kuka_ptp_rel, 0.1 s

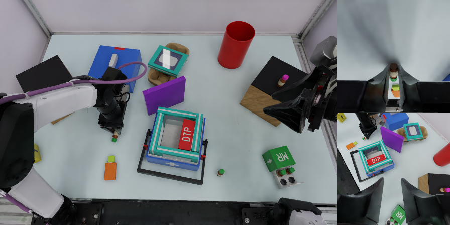R joints -9 56 73 -62 -56 -41, 220 -210 324, 52 75 -40, 83 -56 2, 38. L joints -21 105 62 -41 -2 -14, 279 198 17, 11 -1 -99, -11 -99 -1, 16. Camera 0 -2 707, 45 2 -89, 2 -100 -1

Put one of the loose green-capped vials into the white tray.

R: PTP_REL {A1 13.52, A2 -2.49, A3 -3.89, A4 4.98, A5 11.73, A6 1.97}
R: GRIP(38.0)
L: PTP_REL {A1 0.82, A2 -1.33, A3 2.12, A4 -5.39, A5 3.62, A6 -1.89}
L: GRIP(0.0)
